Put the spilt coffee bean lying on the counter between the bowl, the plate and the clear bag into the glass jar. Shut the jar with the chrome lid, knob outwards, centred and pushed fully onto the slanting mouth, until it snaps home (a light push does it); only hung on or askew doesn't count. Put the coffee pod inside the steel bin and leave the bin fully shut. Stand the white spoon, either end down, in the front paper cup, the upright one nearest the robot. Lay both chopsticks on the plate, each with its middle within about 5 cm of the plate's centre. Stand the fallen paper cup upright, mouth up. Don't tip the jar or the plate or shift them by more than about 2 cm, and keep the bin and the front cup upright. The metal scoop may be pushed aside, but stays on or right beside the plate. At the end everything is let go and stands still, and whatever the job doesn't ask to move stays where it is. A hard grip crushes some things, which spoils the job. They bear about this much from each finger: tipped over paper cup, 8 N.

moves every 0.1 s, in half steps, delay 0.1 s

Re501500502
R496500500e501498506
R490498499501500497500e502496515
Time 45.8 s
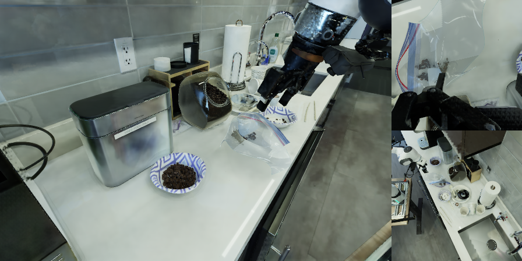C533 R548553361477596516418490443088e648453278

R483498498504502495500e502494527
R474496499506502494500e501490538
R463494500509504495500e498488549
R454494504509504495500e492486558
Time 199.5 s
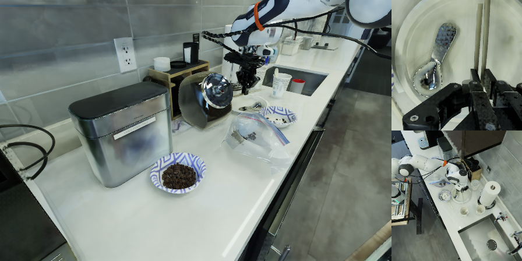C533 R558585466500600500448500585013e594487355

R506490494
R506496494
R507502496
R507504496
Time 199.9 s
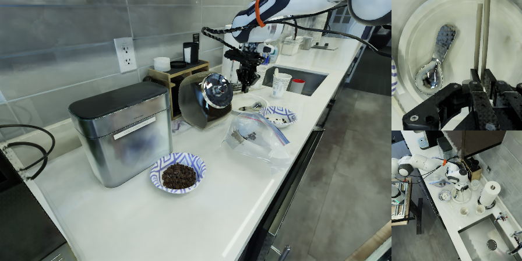C533 R558583466499600499448500586013e594486355

R507504496
R505502497
R503500498
hold
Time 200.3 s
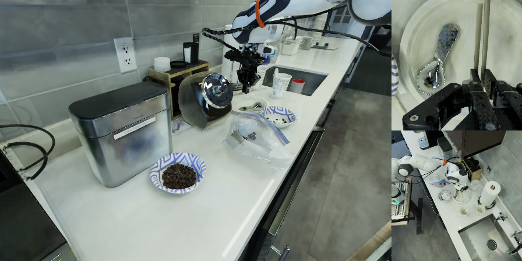C533 R558584465499600499449501586013e594486355

hold
hold
hold
hold
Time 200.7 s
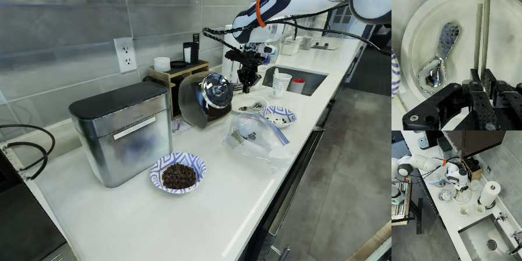C533 R559583465500600499448501586013e594486355

hold
hold
hold
hold
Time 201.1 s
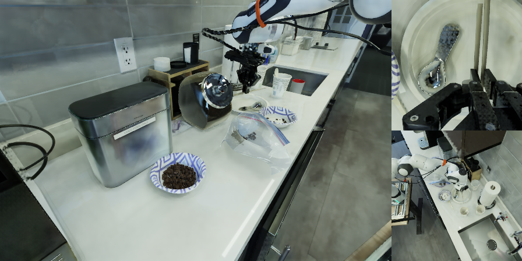C533 R558583465500600499448501586013e594486354

hold
R501508502
R500516500
R498538501
R496556500
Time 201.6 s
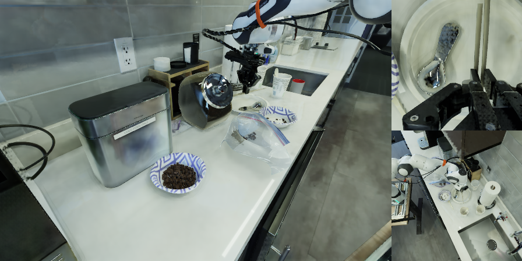C533 R559584465500600499448500586013e594486354

R495558503
R491556505
R491544508
R492532509
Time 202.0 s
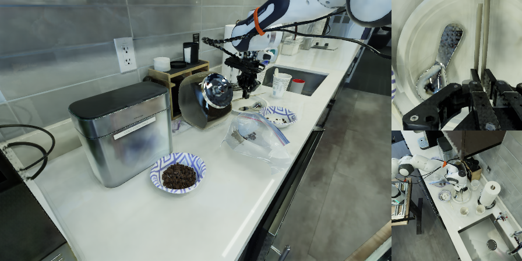C533 R559590464501600499448501586013e593487355

R492522509
R492516509
R492514509499500503514
R491512508499500503513
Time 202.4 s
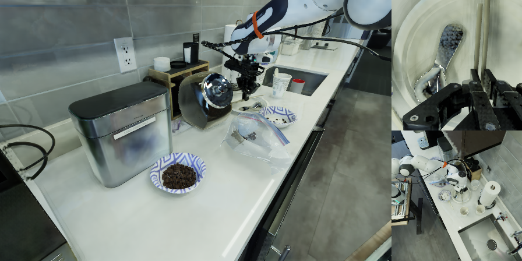C533 R559592464501600500448501586013e593488355

R492512509499500503513
R492508509
R494504510
R495500507
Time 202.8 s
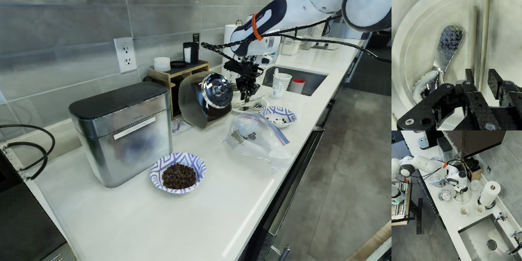C533 R559594464501600499448501586026e593489356

R496498505
hold
hold
R500500496
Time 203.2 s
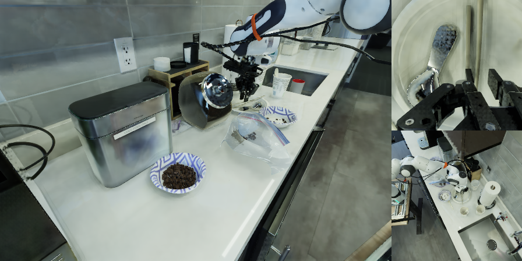C533 R558594466500600500449500586026e593490356

R501500495
R501500495
R501500495
R502500496
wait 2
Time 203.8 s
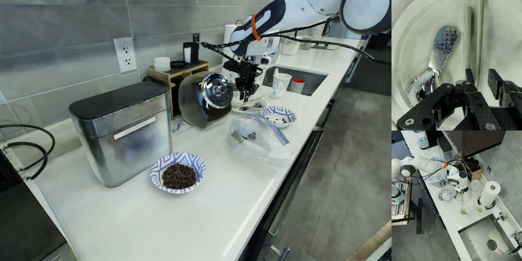C533 R558594466500600500449500586026e593490357

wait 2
R502490499
R502480499
R502456499
R502434496
R506406478502502499535
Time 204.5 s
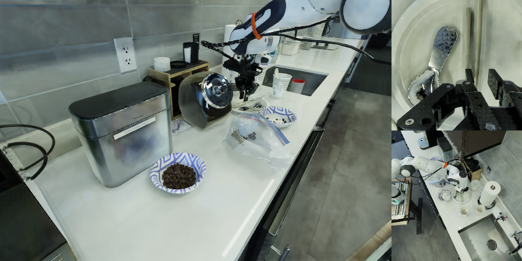C533 R558592466500600499448501585026e593489356

R511384459501502497535
R517376433501502497532
R519378408500502496522
R521404407500504496512
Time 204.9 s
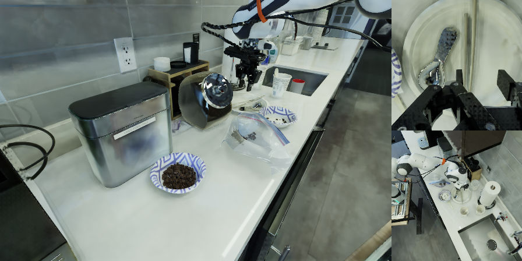C533 R557577464498600500447499585054e595483352

R521430416500504496500
R521462437500506496500
R524486457500506496500
R523500471500506493500
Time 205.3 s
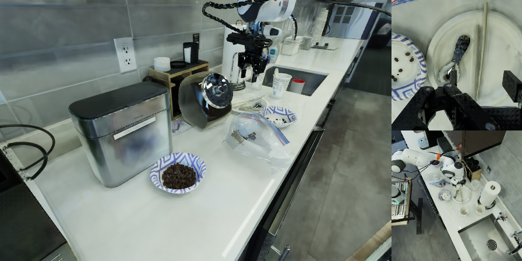C533 R557566455498600499446499584062e599473345

R520504479500506493500
R516502484501506495500
R513498486503506494500
R509496488502504496500
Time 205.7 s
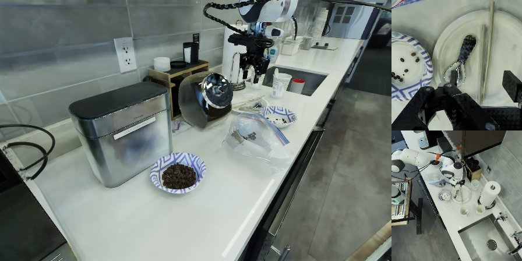C533 R558566454499600498447501585062e599472344

R505494493
R502496496
hold
hold
